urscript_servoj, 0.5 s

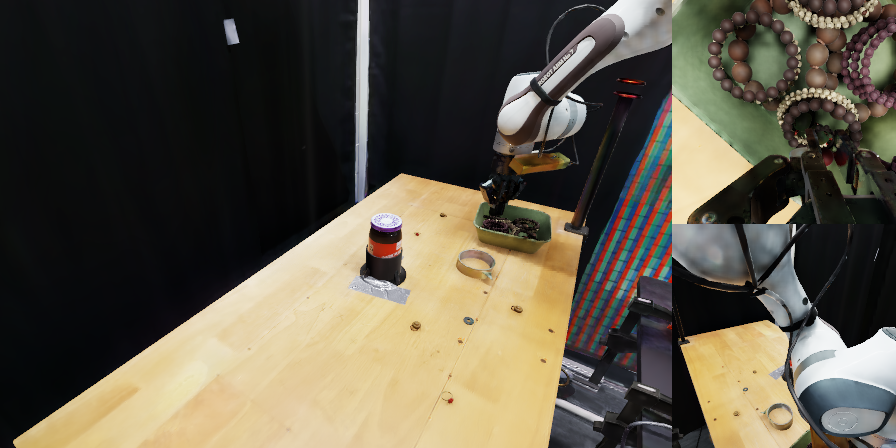R joints -21 31 -5 -115 7 146 2, 541 -265 47, 0 0 -100, 56 83 0, 18. Camera 357 658 484, 55 -67 -50, -78 -63 -1
servoj([-0.3596, 0.5352, -0.0888, -2.0096, 0.1261, 2.5555, 0.0380])
rq_move(202)

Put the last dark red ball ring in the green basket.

servoj([-0.3567, 0.5073, -0.0933, -2.0283, 0.1227, 2.5463, 0.0400])
rq_move(159)
